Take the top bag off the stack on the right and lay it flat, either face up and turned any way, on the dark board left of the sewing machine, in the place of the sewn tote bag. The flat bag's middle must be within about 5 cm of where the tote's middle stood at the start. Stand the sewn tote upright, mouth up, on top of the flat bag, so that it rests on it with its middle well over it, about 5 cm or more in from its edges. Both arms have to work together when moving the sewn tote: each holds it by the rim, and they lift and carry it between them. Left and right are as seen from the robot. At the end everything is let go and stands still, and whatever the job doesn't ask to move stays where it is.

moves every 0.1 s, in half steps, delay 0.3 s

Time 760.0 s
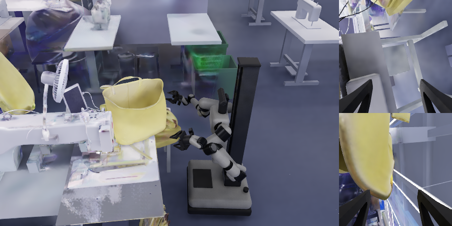C534 R491837811409468474531405510059e571845760 L502795605419543541538590481059e605838578

R496534502 L500526500
R498518502 L500512498e504510494
R498504500e506504502 Le510496498
Re506496502 L500504502
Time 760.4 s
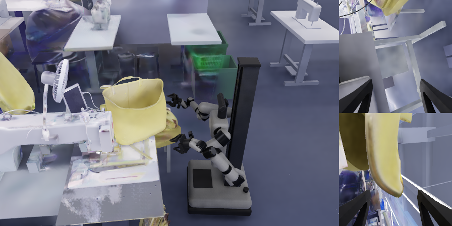C534 R490845811409467474532406509059e571853761 L502800605420543541538590481059e604845577

hold
hold
hold
hold
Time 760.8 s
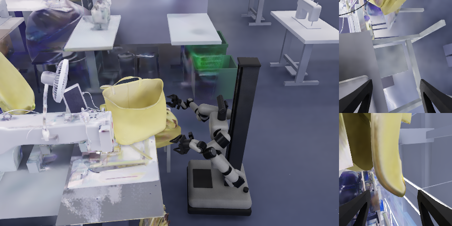C534 R489845811410466473533406509059e571855762 L502800605419543540538590481059e604846576

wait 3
R494502498
R488500496
R488500496
R486498494e506502502
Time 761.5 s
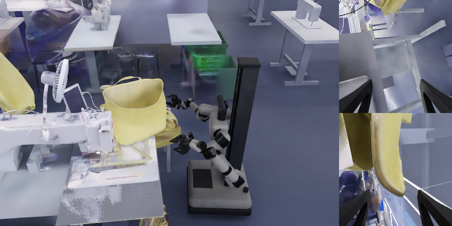C534 R489845811410467473532406509059e571855762 L502800605419543541538590481059e604846576

R484496495e504500504
R490500496
R492502500
R488500498
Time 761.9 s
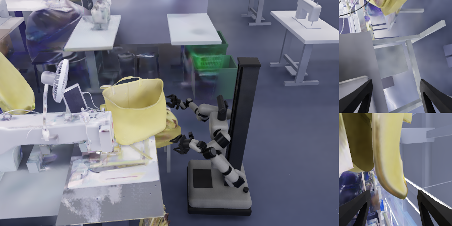C534 R486845809410466472532406509059e570855762 L502800605419543541538590481059e604846576

R488496498
R488498498500500502496
R486500498
R488498498e500502502
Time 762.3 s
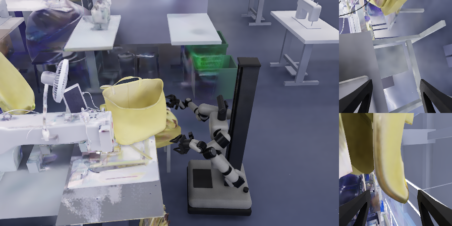C534 R484845809410467472532405508059e569854762 L502800605419543541538590481059e604846576

R488496496e502502502
R486500494
R490498498
R486496498
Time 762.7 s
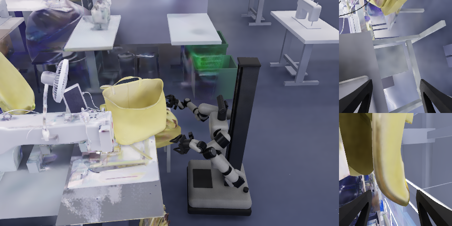C534 R482845808410467473532406509056e568854761 L502800605419543541538591481059e604846576

R484494497
R488498496e502500502
R488500496e504502504
R488502496
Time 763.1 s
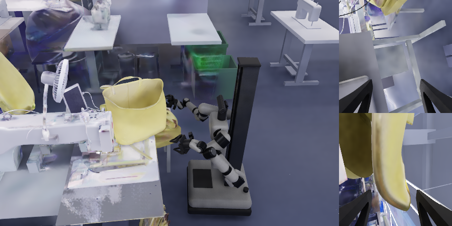C534 R480843808410467472532406508056e567854761 L502800605419543541538591481059e604846576

R490496500
R486494498
R486492498e502498504
R488496496e506502504
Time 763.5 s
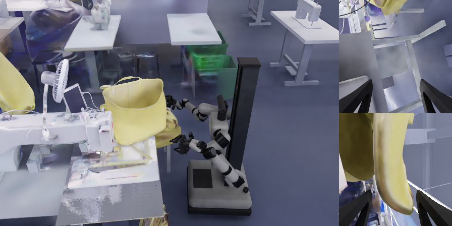C534 R478844807410467472532405508056e566853761 L502800605419543541538591481059e604846576

R488500494
R490496500
R490496500
R488492498
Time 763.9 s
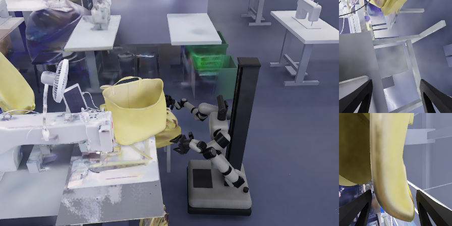C534 R475843806410467472532406509056e565852762 L502800605419543541538591481059e604846576

R486496496e498500500
R488498496e500502500
R488498496
R488492498
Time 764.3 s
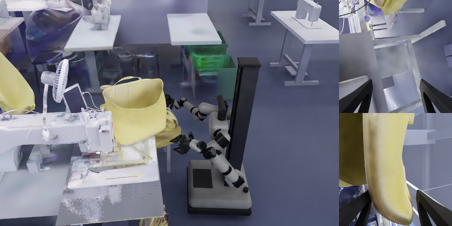C534 R473842806410467473532406508056e564852762 L502800605419543541538591481059e604846576

R486490498
R486494496
R486496496
R486498496
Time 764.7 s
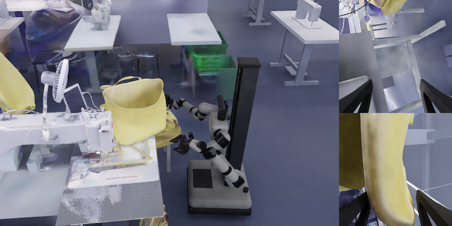C534 R471840805410466472533406508056e563851762 L502800605419543541538591481059e604846576

R484500497
R484500497
R486498496
R490498496
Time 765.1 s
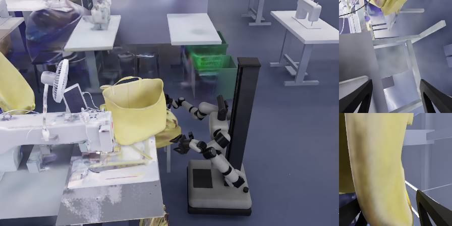C534 R469840805410467472533406508056e562850762 L502800605419543541538591481059e604846576

R492498498
R494498498
R500500500
hold
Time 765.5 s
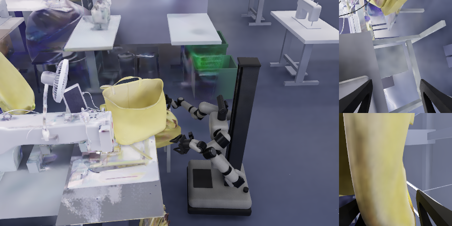C534 R468840804410467472532406508056e561850762 L502800605419543541538591481059e603846576

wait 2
R500502500500500500460
R498502500500500500460
R498498500500500500460
R496508498500500496478
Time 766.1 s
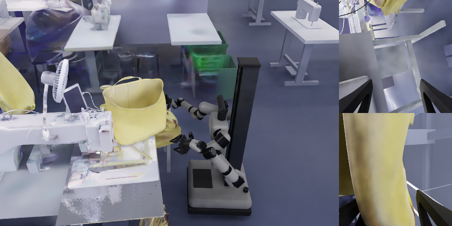C534 R468840805410467473532406508041e561850762 L502800605419543541538591481059e603846576

R498508498500500498480
R498508498502500498480
R498506500502500498480
R502488500 L512484502
